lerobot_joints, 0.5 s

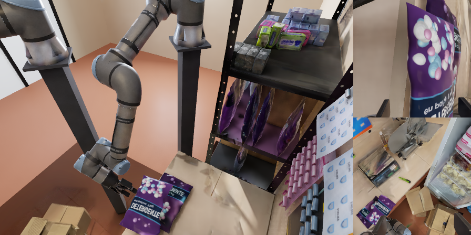R joints -72 -53 -113 -78 83 16, 370 -365 1089, 45 0 -89, 0 -100 -1, 88. L joints -145 -210 -34 -51 138 146, 366 -98 72, 43 67 -60, 32 50 80, 88. Camera 874 -6 1064, -70 20 -69, 27 96 0
{"right_j1.pos": -72.4, "right_j2.pos": -53.5, "right_j3.pos": -112.6, "right_j4.pos": -78.2, "right_j5.pos": 82.5, "right_j6.pos": 15.7, "right_grip.pos": 100, "left_j1.pos": -144.6, "left_j2.pos": -210.4, "left_j3.pos": -34.4, "left_j4.pos": -51.4, "left_j5.pos": 137.7, "left_j6.pos": 145.9, "left_grip.pos": 100}

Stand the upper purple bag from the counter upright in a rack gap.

{"right_j1.pos": -72.4, "right_j2.pos": -53.5, "right_j3.pos": -112.6, "right_j4.pos": -78.2, "right_j5.pos": 82.5, "right_j6.pos": 15.7, "right_grip.pos": 100, "left_j1.pos": -140.6, "left_j2.pos": -215.6, "left_j3.pos": -31.2, "left_j4.pos": -46.4, "left_j5.pos": 140.3, "left_j6.pos": 150.7, "left_grip.pos": 100}
